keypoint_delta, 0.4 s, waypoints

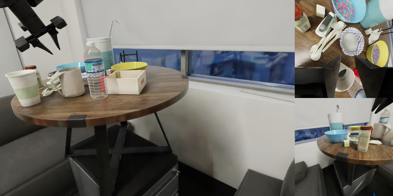R -371 57 720, 21 86 47, 78 -44 44, 29. Camera 229, -2 37 93, 100 6 0

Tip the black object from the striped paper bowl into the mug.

done
